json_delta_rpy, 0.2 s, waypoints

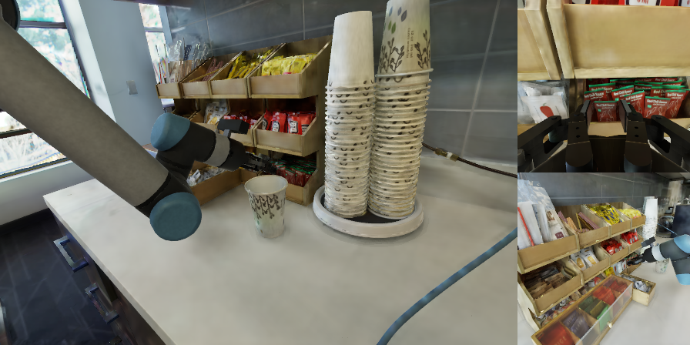R 678 -84 79, 83 -12 -54, -12 -99 4, 34. Camera 208 -516 327, 66 65 -38, 67 -74 -10

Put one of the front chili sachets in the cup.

{"arm": {"position": {"x": 2.2, "y": -0.6, "z": -1.2}, "rotation": {"roll": 0.1, "pitch": 0.1, "yaw": 0.0}}}
